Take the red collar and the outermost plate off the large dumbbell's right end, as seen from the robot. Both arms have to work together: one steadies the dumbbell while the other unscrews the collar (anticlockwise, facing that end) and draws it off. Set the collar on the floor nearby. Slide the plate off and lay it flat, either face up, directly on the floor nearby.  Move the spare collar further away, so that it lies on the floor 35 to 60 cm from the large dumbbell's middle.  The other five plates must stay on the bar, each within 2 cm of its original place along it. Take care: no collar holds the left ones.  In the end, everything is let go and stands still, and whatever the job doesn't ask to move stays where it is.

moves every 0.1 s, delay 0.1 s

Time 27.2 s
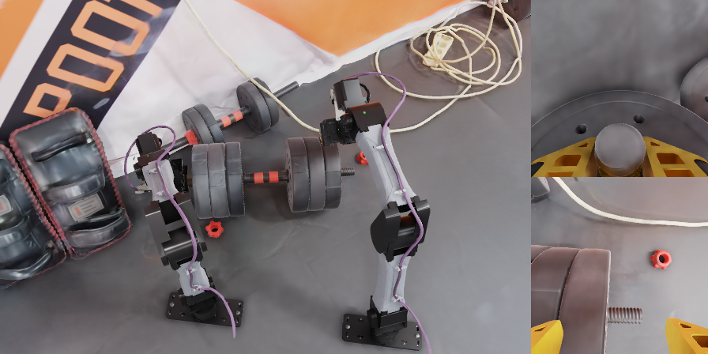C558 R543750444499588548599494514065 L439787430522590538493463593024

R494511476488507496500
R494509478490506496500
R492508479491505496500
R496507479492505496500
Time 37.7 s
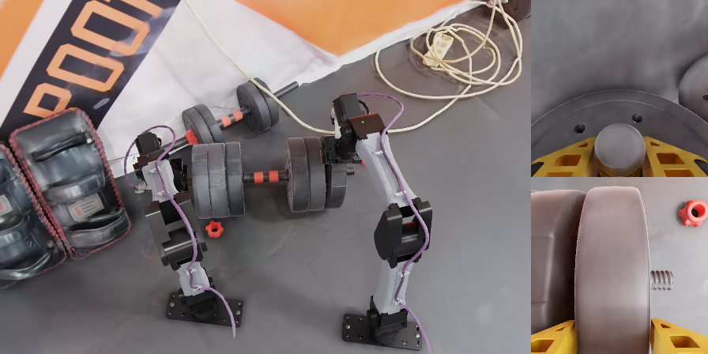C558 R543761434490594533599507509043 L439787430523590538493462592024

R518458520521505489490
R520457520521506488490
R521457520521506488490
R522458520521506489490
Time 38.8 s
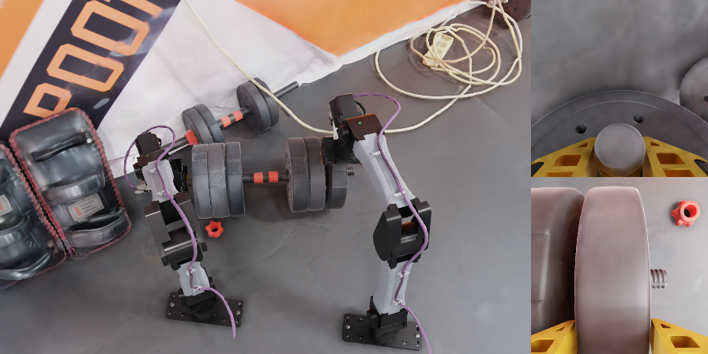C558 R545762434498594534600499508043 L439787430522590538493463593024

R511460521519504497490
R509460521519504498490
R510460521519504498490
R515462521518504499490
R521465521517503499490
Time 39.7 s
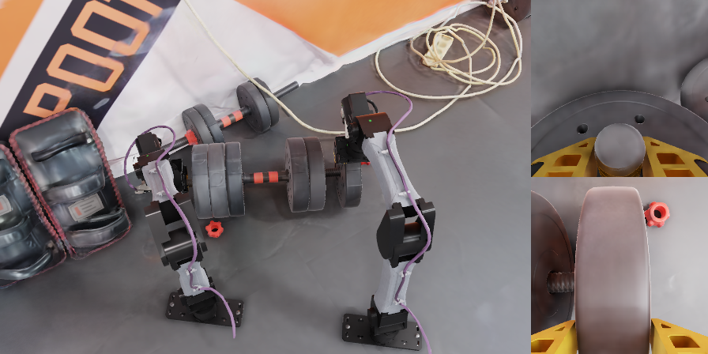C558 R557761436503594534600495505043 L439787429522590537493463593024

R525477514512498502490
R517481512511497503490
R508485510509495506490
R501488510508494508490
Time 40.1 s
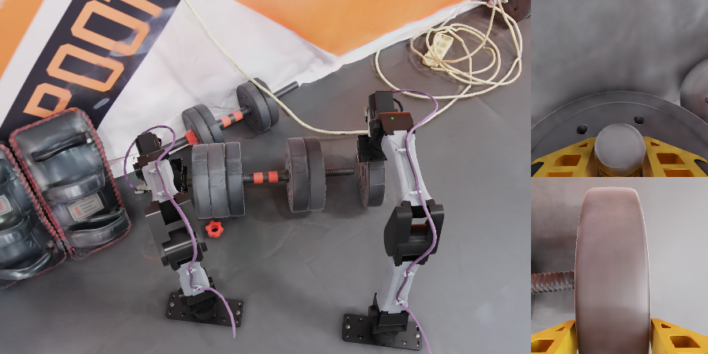C558 R570761436509594533599489502043 L439787430522590537493463593024

R496490510508493509490
R497493509506495509490
R497495507505495509490
R496497506504496508490
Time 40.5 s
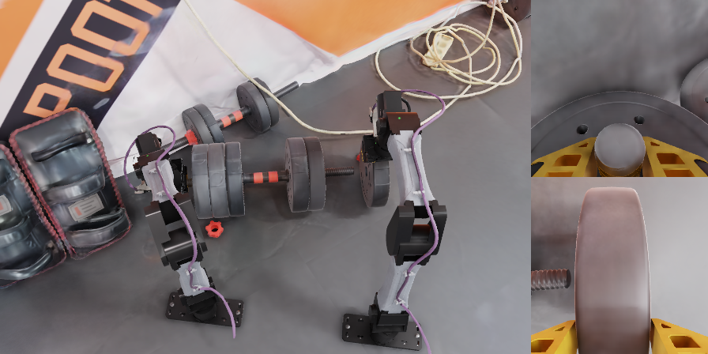C558 R572761436506594533600492505043 L439787430522590537493463593024

R497499505503496507490
R497501504502496507490
R498503503501496507490
R498504503501497507490
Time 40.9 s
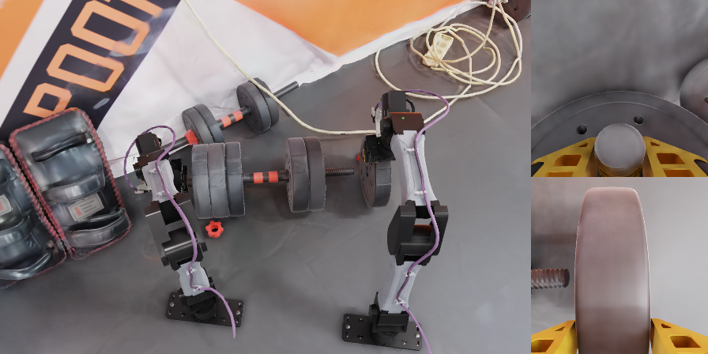C558 R573761436504594533600494506043 L439787430522590538493463593024

R497504503501497507490
R496504503501498506490
R495504503501498506490
R495503503501498506490
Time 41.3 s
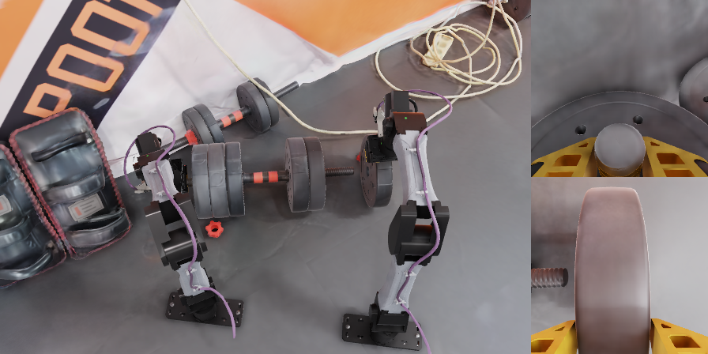C558 R573761436503594533600495507043 L439787430522590538493463592024

R495503503501498506490
R495504503501498506490
R494504503501498505490
R493503503501498505490
R492503503501498504490
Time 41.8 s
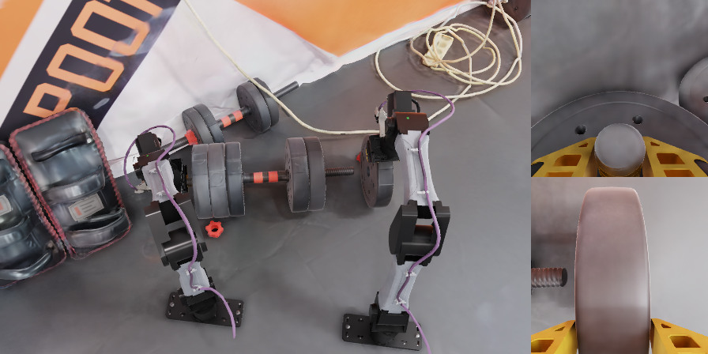C558 R574761436501594533600496507043 L439787430522590538493463592024

R492503503501498504490
R492503503501498503490
R492503504500499503490
R493503504500499503490
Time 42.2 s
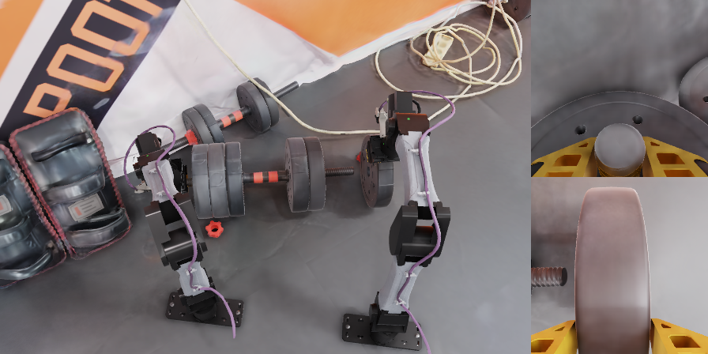C558 R574761436501594533600497507043 L439787430522590538493463592024

R493503504500499503490
R491504505500505503490 L501500499500500499539
R489505506500512504490 L500499499500500499539
R494506506500519505490 L499497497500500500530
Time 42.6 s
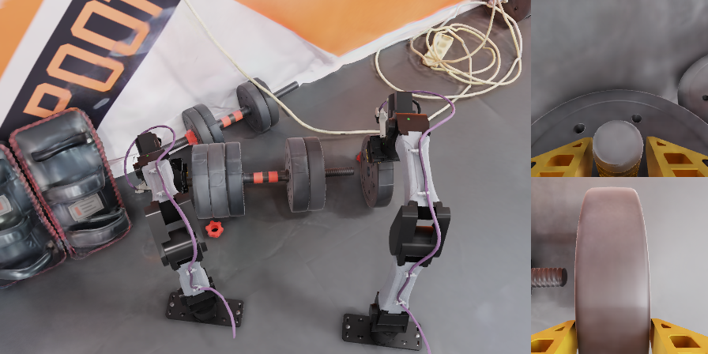C558 R574761436501594533600497505043 L440786431524589539492461592061

R496507506499525506490 L496497494
R508508503500524513490 L493495492498500503500
R518509500500523518490 L492493491497500504500
R525510495501519524490 L491491490497500504500
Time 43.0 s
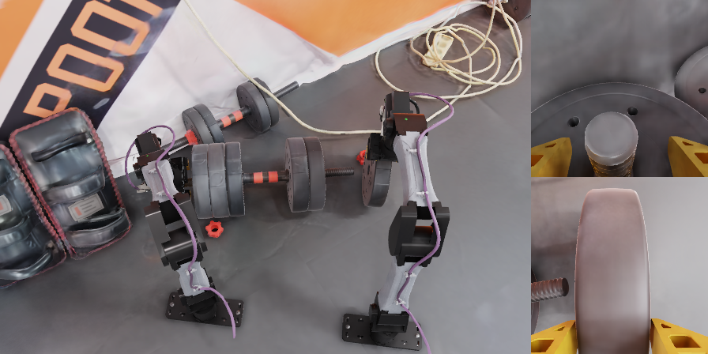C558 R576761437502594535599503487043 L440786431526588540491461591062

R531512490502518527490 L491489490497500505500
R530515487502515527490 L491489488497500505500
R527517486503512527490 L492489487497501504500
R526519486504510526490 L492490486496501504500
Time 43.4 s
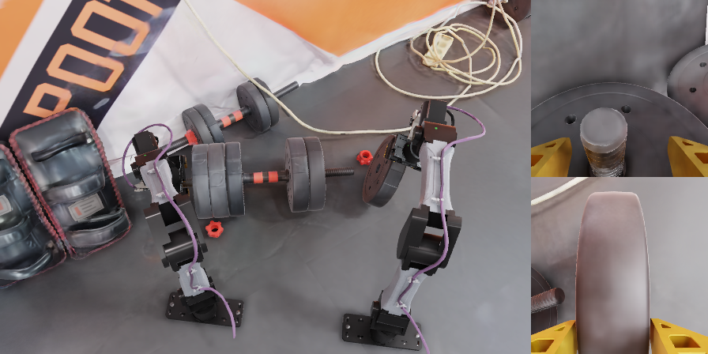C558 R587762433485589543591529471043 L439783431526587542490459591062

R525520486505508526490 L492490486496502504500
R524521487506507526490 L493490486496502505500
R523521488508505526490 L494489485496502505500
R522524487509503527490 L494489485496502505500
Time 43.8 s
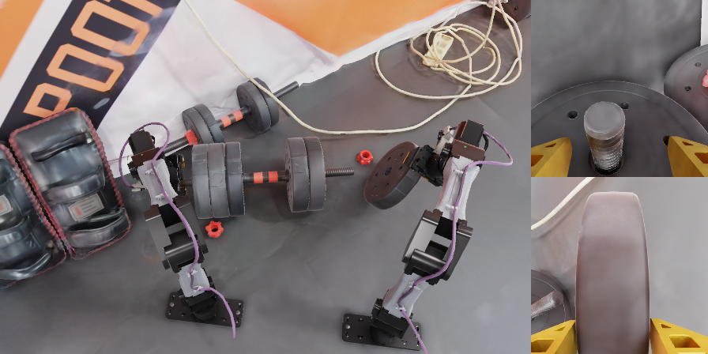C558 R598766428471580552578551464043 L438781430526587542490459591062

R522527487511501527490 L493489485496502505500
R521530489512498527490 L492490485496502504500
R521533490513497528490 L493490485495502504500
R521537492513496529490 L493490485495502504500
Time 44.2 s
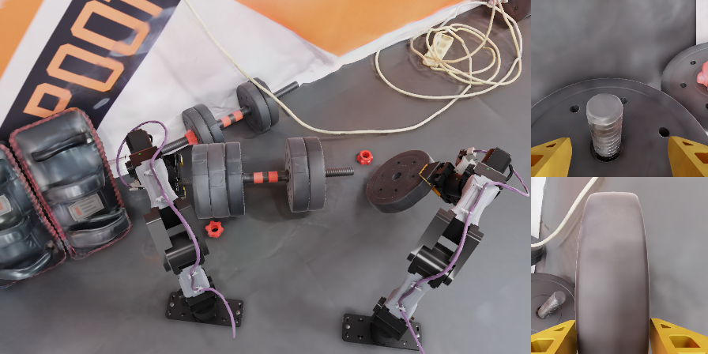C558 R607773422456565562560572467043 L437778429525587542489459591062

R520541492514496530490 L494490485495502504500
R511532496511496523490 L495493485496502504500
R507533496510496523490 L495494485496502504500
R504533495509496521490 L496494485496502504500
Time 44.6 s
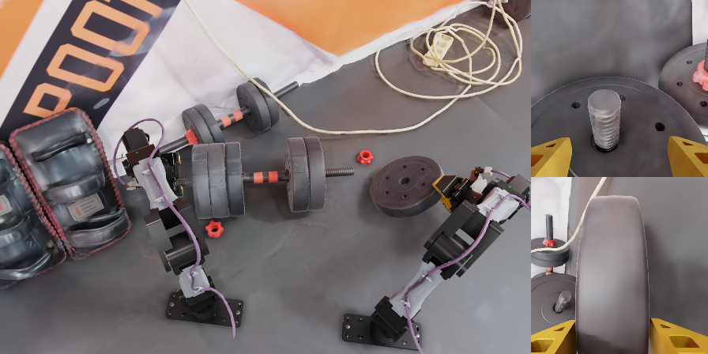C558 R613779421447551568548584474043 L436776428525587542489459591062

R505536494509496523490 L495493486496502505500
R501531495506497520490 L495494487495502505500
R497528497504496518490 L495494488496502505500
R495525497503496516490 L495495487496502505500
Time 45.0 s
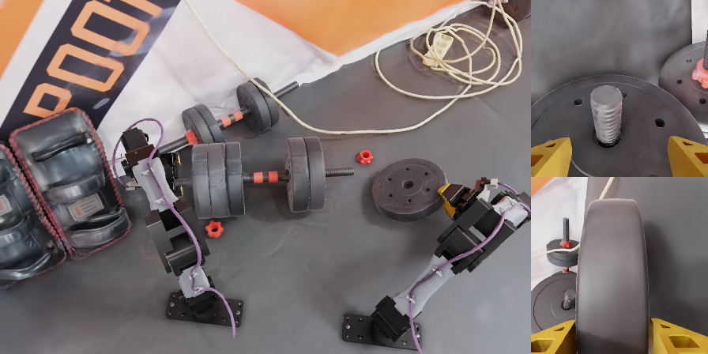C558 R617784419442539572538591482043 L436775428526587542490459591062

R495527497503497517490 L495496487496502504500
R494527496502497518490 L495495487496502504500
R492527495502497518490 L495495487496502504500
R492526495501497517490 L495495488496502505500
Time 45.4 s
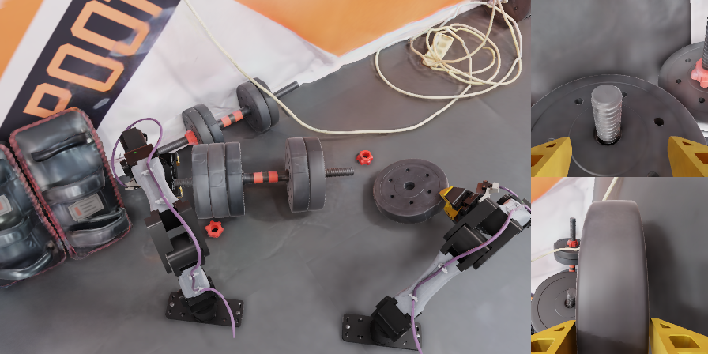C558 R619787419439533572534593486043 L436775427526587542489459591062

R491525495501498517490 L496495488496502505500
R491525495500498517490 L496495488496502505500
R489523495499498516490 L495496488496502505500
R488520495499498514490 L495496488496502505500
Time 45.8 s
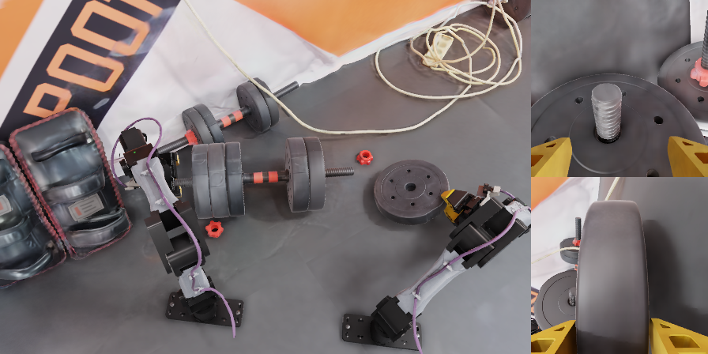C558 R620790419437528572530595489043 L436774427526587542490459591062

R488519495498499513490 L495497488496502505500
R488518495498499513490 L495498489496501504500
R488518496497499514490 L496500491496501504500
R487518496497499514490 L497502494496500503500
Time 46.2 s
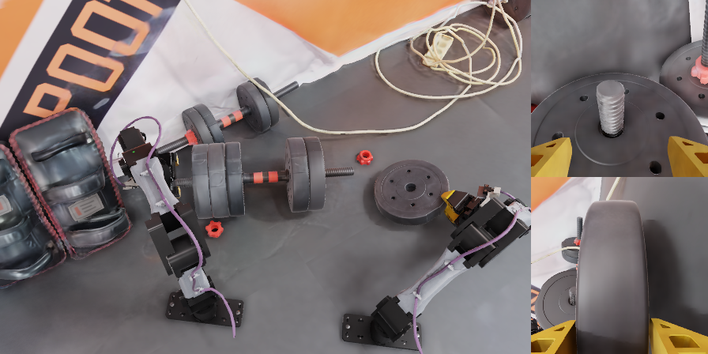C558 R620790419437527573530595491043 L435773425524588540492460591062

R488517496497499513490 L498502497
R489515496497499511490 L499502499
R488513497497498510490
R488513497496498510490
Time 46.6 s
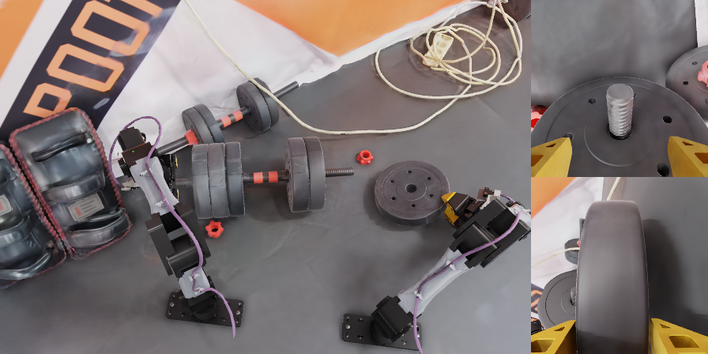C558 R620791418437525573527596491043 L434773424522590538493462592062

R488513497496498510490 L501501502
R488512497496499510490 L501500502
R488513497496499510490
R488512497496499510490
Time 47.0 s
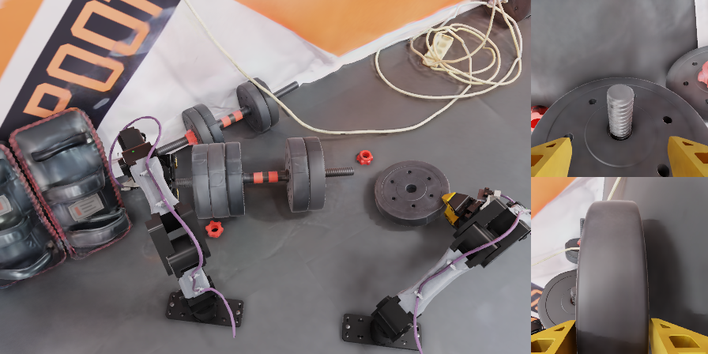C558 R620791418437524573526596491043 L434773424522590538493462592062

R488511497496498509490
R488511497496498509490
R488511497495498509490
R487510497495498509490
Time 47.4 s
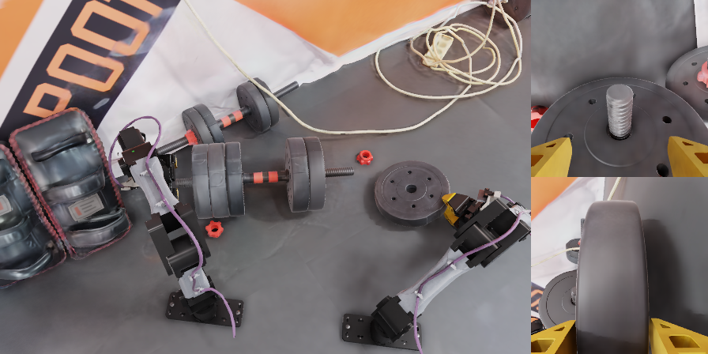C558 R621792418436523574526596492043 L434773424522590538493462592062

R487510497495498509490
R487510497495498509490
R493509499498499504538
R499507501500500500538
R498510501494500497532
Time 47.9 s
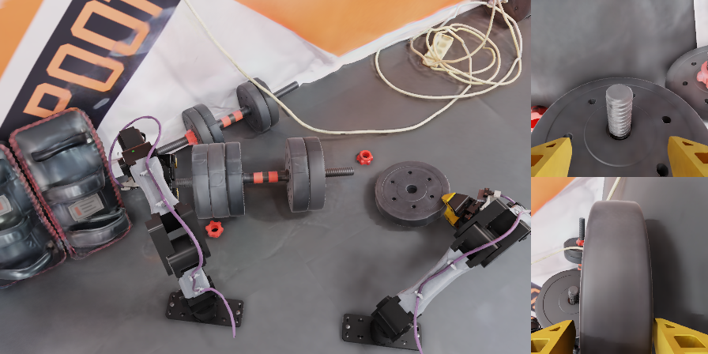C558 R621795419436530571537593494078 L434773424522590538493462592062

R495502500488505503500
R494507497482505500500
R495510493479505498500
R497511488478506499500
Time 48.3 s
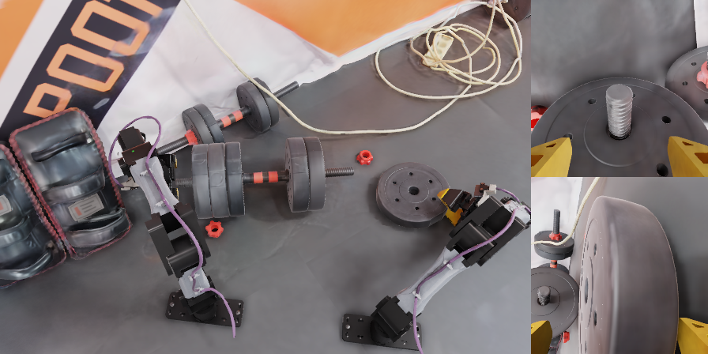C558 R622797422441544568550586487080 L434773424522590538493462592062

R499511482477507500500
R503510475478507501500
R504508469478508503500
R503507461478507510500
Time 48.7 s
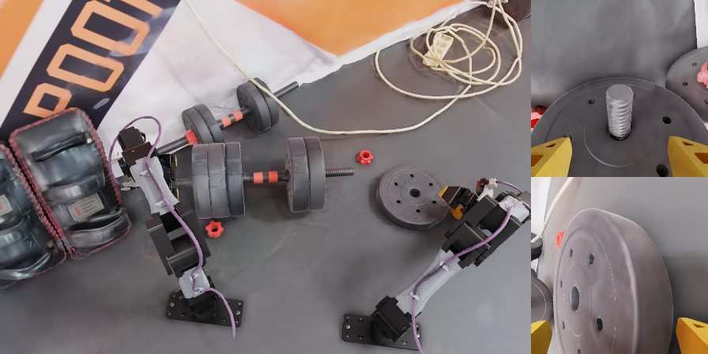C558 R627796421451555567562576482080 L434773424522590538493463592062

R501510456478506514500
R495499456479505518500
R485489456479505522500
R462493462478502521500
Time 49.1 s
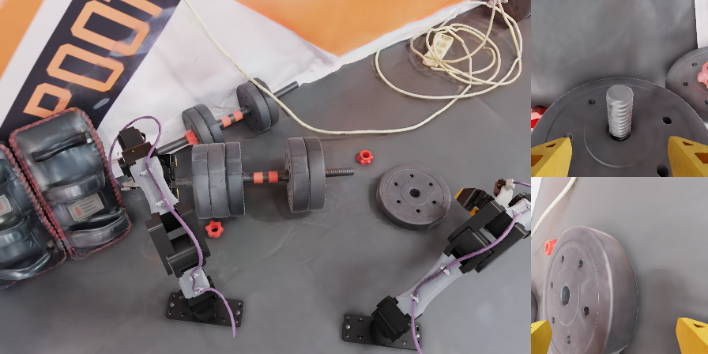C558 R637791417459560569569570480080 L434773424522590538493463592062

R443499466478501518500
R429504467478500515500
R422510469477499512500
R427515473478500510500
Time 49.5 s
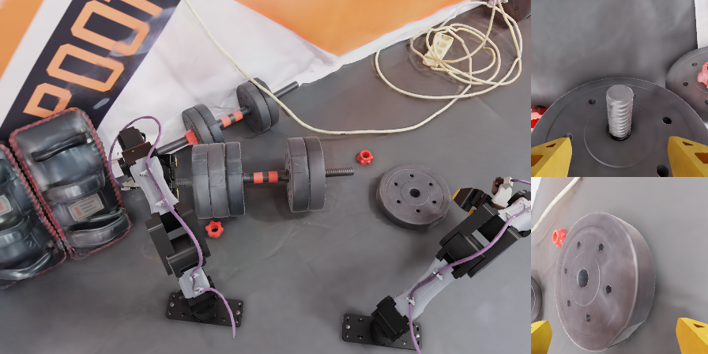C558 R626784413459564565574565482080 L434773424522590538493463592062

R433518473477501509500
R437520471477503507500
R439521470477504507500
R438522469476504506500
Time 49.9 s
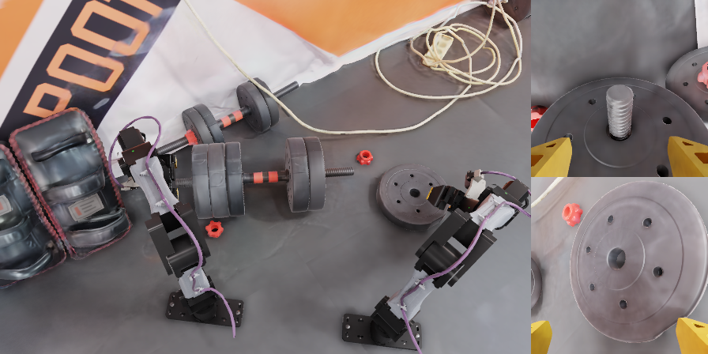C558 R610781413462570561582556487080 L434773424522590538493463592062

R440523469476505505500
R443525468476506505500
R444527466476507504500
R446528465475507503500
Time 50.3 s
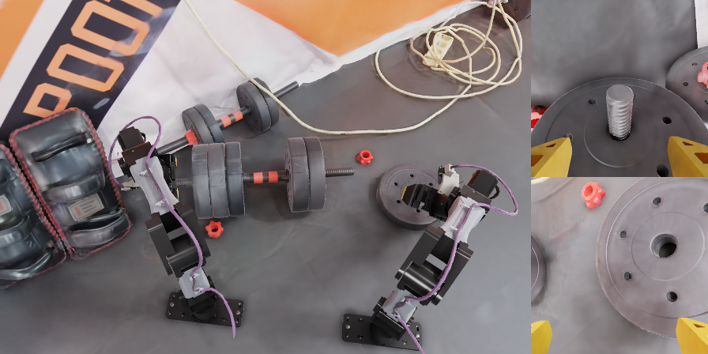C558 R594778412467574558588546492080 L434773424522590538493463592062

R449530465475507502500
R452532464475508502500
R454534463475509501500
R457535462475509500500
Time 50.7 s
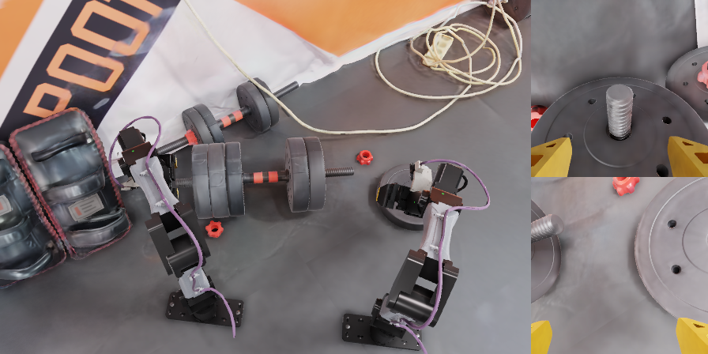C558 R577775411469577556592538499080 L434773424522590538493463592062

R459535463476510499500
R462536463477510498500
R466538463477511497500
R469539463478511496500
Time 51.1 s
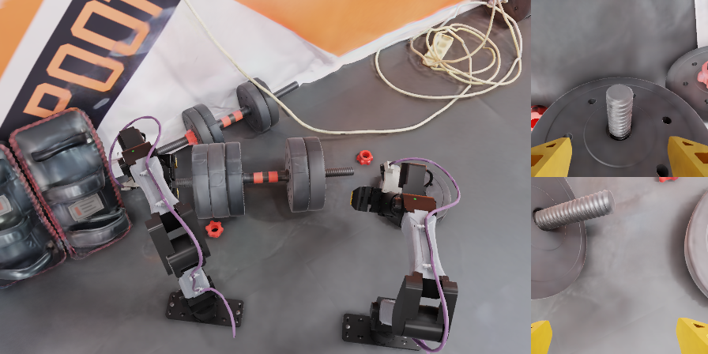C558 R559774409468578553594534506080 L434773424522590538493463592062

R471539464479511495500
R474540465480511494500
R476540467482511493500
R478541469484512492500
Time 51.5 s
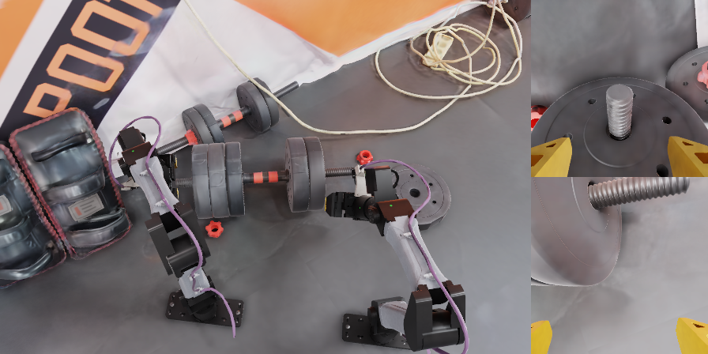C558 R543773405466579551594532513080 L434773424522590538493463592062

R481541471485512492500
R482541474488512491500
R484543477490512491500
R485546479491512490500
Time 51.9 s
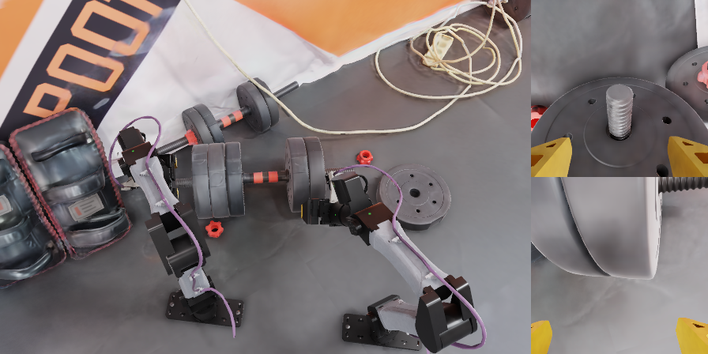C558 R527773401463577552593530521080 L434773424522590538493463592062

R486549482492513489500
R486550486494513488500
R488550488496513488500
R489550490499512488500
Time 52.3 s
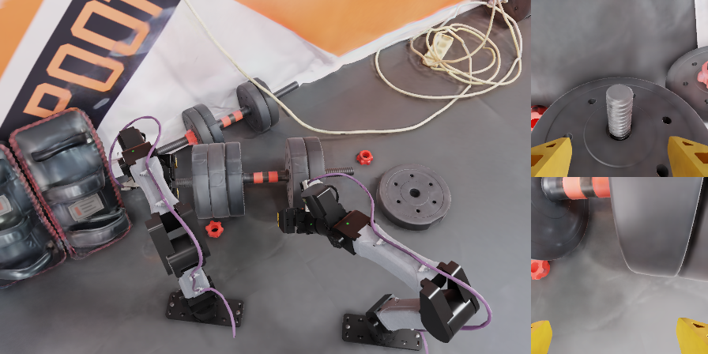C558 R512775398461574555592528528080 L434773424522590538493463592062

R490549492501512488500
R490549494503512488500
R490549496505512488500
R490549498506512489500
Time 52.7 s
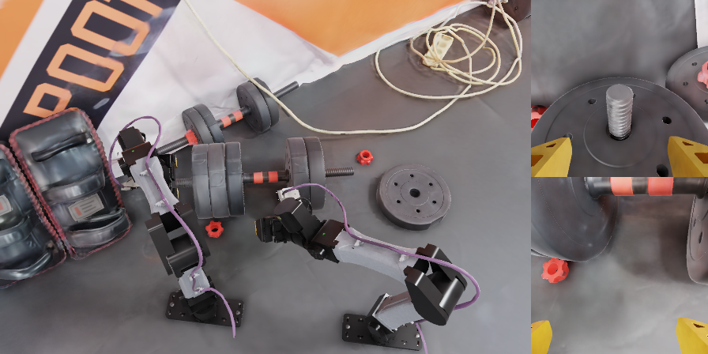C558 R498779396459568561591524534080 L434773424522590538493463592062

R491549499507512489500
R491548501508511490500
R489546502510511490500
R489543503511510490500
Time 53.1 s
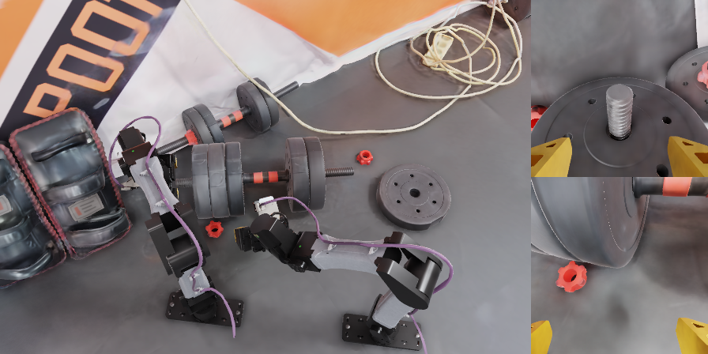C558 R485784395457560568590519539080 L434773424522590538493463592062

R486541503512509490500
R484535505514508492500
R485532507513508493500
R497530506510509493500
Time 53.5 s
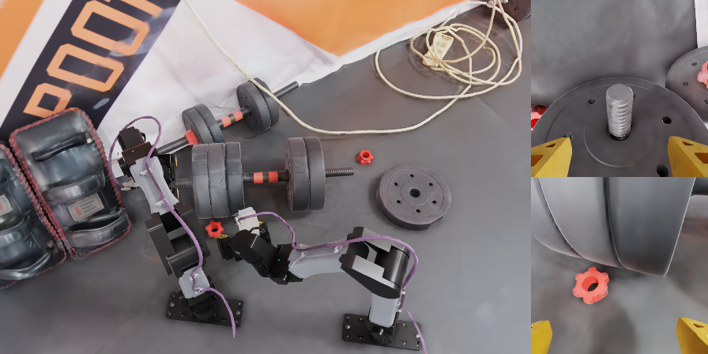C558 R472789394455549575589513545080 L434773424522590538493463592062

R501531506508509492500
R504532505506509491500
R504535504505509490500
R508538503503509490500
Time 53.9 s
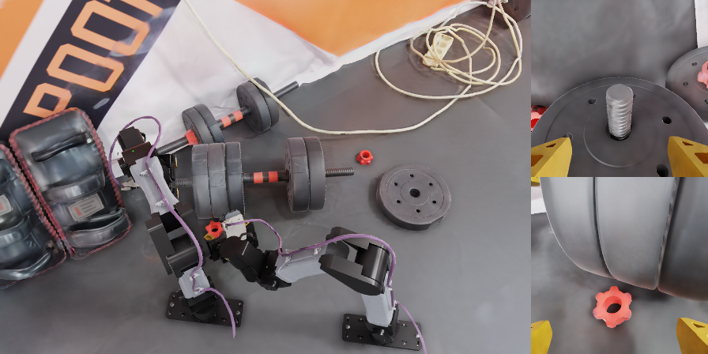C558 R464788395453540579588510547080 L434773424522590538493463592062

R511539502502509489500
R514540502501509489500
R514540502500509489500
R515542502499508489500
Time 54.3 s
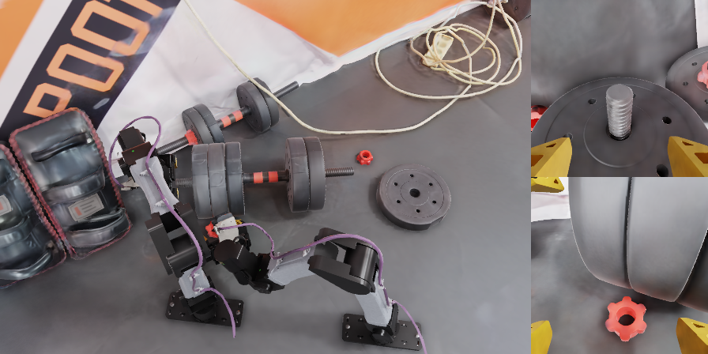C558 R460788395452535581587507548080 L434773424522590538493463592062

R515542502499508489500
R516543501499508489500
R518543501498509489500
R520543501497509489500
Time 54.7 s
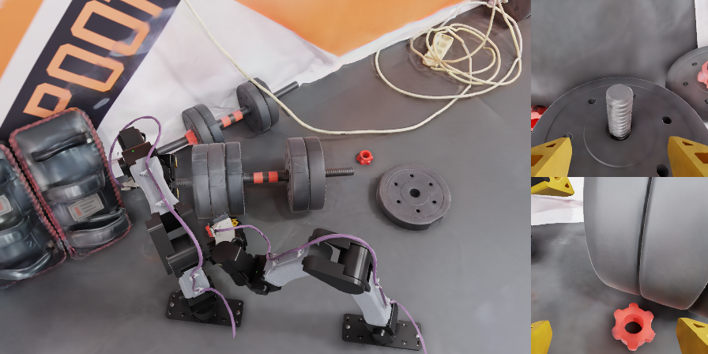C558 R458788395451532581587506549080 L434773424522590538493463592062

R522542501496510489500
R523543501495510488500
R523544501495509488500
R524545501495509488500
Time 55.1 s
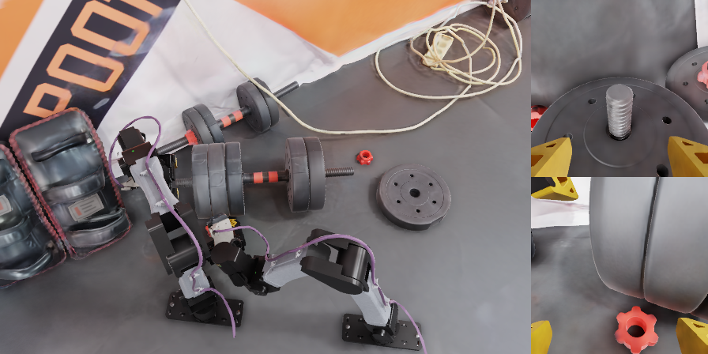C558 R458788396452531582587506548080 L434773424522590538493463592062

R523543500495508488500
R521534499495507490500
R518524498496505492500
R514517498497503494500
